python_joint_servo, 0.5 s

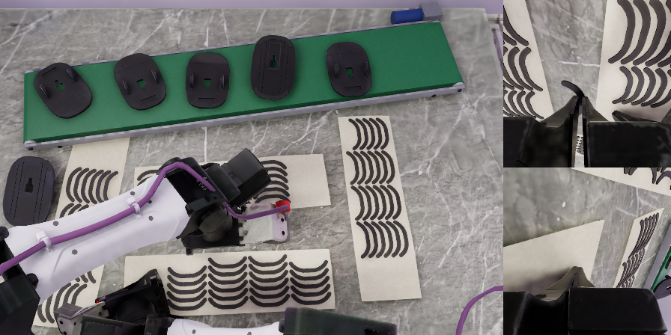R joints 85 127 82 -16 36 -34, 159 151 14, 62 34 -71, 69 18 70, 0. L joints -50 103 73 -52 0 34, 222 67 60, 9 -11 -99, -99 -10 -8, 4. Camera 2 -5 863, 39 -1 -92, 3 -100 2
right.servo_j([1.476, 2.212, 1.434, -0.280, 0.623, -0.596])
right.gripper.move(0.000)
left.servo_j([-0.880, 1.794, 1.267, -0.913, -0.002, 0.596])
left.gripper.move(0.004)

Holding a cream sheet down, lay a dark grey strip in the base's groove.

right.servo_j([1.470, 2.221, 1.430, -0.291, 0.599, -0.588])
left.servo_j([-0.720, 1.705, 1.348, -1.071, -0.008, 0.814])
left.gripper.move(0.000)
